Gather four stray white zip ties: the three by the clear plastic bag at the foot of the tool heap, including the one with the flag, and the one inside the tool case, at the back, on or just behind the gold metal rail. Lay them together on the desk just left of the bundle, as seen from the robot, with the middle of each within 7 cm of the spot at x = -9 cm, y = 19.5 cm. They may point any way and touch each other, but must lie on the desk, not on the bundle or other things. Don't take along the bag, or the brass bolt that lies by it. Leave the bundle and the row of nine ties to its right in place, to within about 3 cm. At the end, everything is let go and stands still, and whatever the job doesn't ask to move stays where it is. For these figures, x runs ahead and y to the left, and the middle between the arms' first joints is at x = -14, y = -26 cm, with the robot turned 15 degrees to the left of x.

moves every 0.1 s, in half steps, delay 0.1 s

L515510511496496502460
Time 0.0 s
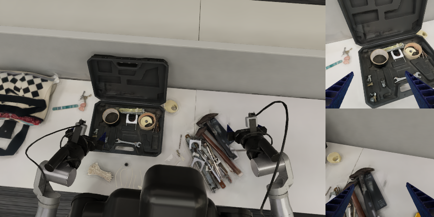C570 R588791337485562577599503517104e606758222 L428789332527560575594501465096e399762220

L530520524492494501460
L550522532492496499460
L547528534492492501460
L549530536490492501461
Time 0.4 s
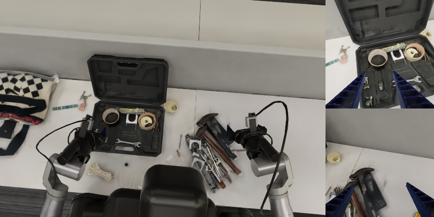C570 R588791337485562577599503517104e606758222 L435794337522564573596501470040e402767228

L551528536490494501478
L549528536490492501493
L551530534488492501500
L551530536488492501500
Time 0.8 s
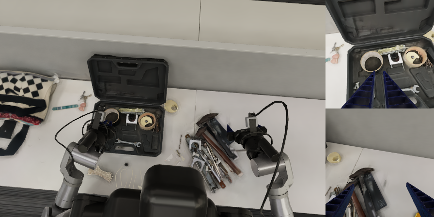C570 R588791337485562577599503517104e606758222 L444800345517570569597500477018e409773243

L549530536490492501500
L549530536490492501500
L547532534490492501500
L547530536490492501500
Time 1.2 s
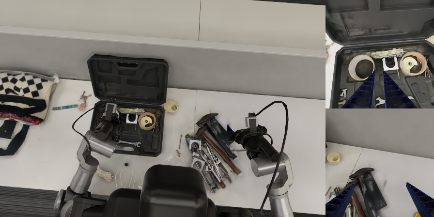C570 R588791337485562577599503517104e606758222 L454806352511575565599499484018e419776256

L547532534488492503500
L545534534488492503500
L544538532488492501500
L525524518492494501500
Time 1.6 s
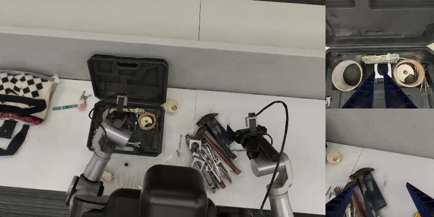C570 R588791337485562577599503517104e606758222 L463813359506581559600499491018e427776266

L519524514e502490522
L517532517e496490520
L517534515498500502500
L509518509
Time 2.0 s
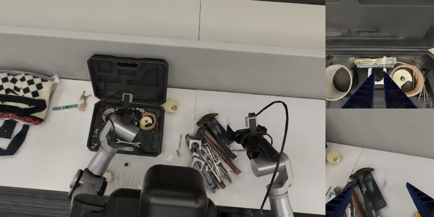C570 R588791337485562577599503517104e606758222 L466819362505582558600500492018e430775271

L509516507
L507518507
L508520505e493494509
L506514504e489492511
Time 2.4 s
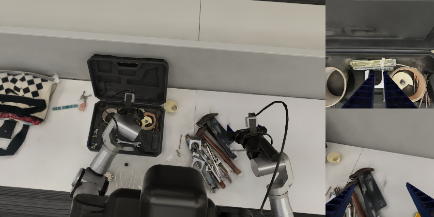C570 R588791337485562577599503517104e606758222 L468822364505582557600499492018e431775272

L504512504
L506510502
L504510502
L504510504
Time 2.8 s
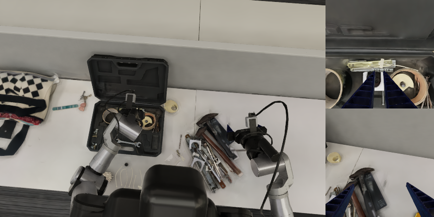C570 R588791337485562577599503517104e606758222 L468824364505582557600500492018e430774273

L504510504
L504506502e493494509
L504502500e491494509
hold
